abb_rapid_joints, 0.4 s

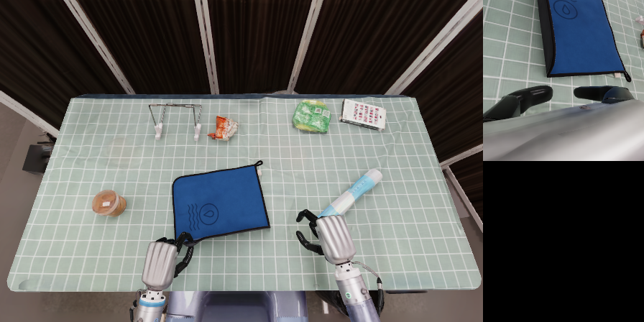R joints 20 -94 -5 -94 -79 87 -15, 330 -175 118, 25 70 -66, 94 -1 35, 23, tips 5 101 108, -6 123 136, -12 84 79, -28 86 69, -45 90 61. L joints -8 -124 9 -65 87 98 23, 287 116 74, 43 -67 -61, 86 9 50, 9, tips -8 100 104, 11 117 140, 15 85 83, 32 86 77, 51 89 73. Camera 263 -23 751, 38 0 -93, 0 -100 0
T_ROB_R: MoveAbsJ [19.9,-94.2,-5.2,-93.5,-79.1,86.6,-15.2], vmax, fine, tool0;
T_ROB_R: g_MoveTo 22.9;
T_ROB_R: Set_thumb [4.7,100.8,108.1];
T_ROB_R: Set_index [-6.4,123.0,135.7];
T_ROB_R: Set_middle [-11.6,83.9,78.9];
T_ROB_R: Set_ring [-27.5,85.7,69.2];
T_ROB_R: Set_little [-44.7,89.6,60.9];
T_ROB_L: MoveAbsJ [-8.3,-124.4,9.4,-65.0,87.0,97.9,22.9], vmax, fine, tool0;
T_ROB_L: g_MoveTo 8.9;
T_ROB_L: Set_thumb [-7.7,99.7,103.6];
T_ROB_L: Set_index [11.1,117.1,139.8];
T_ROB_L: Set_middle [15.3,84.6,83.5];
T_ROB_L: Set_ring [32.1,86.0,77.4];
T_ROB_L: Set_little [51.4,88.9,73.4];

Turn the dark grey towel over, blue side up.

T_ROB_R: MoveAbsJ [20.0,-93.7,-5.5,-94.5,-79.0,86.2,-15.5], vmax, fine, tool0;
T_ROB_R: g_MoveTo 29.9;
T_ROB_R: Set_index [-6.5,122.5,135.5];
T_ROB_L: MoveAbsJ [-5.1,-123.1,10.7,-68.3,87.1,94.7,23.8], vmax, fine, tool0;
T_ROB_L: g_MoveTo 0.0;
T_ROB_L: Set_thumb [-7.7,99.7,103.8];
T_ROB_L: Set_index [11.1,116.9,139.8];
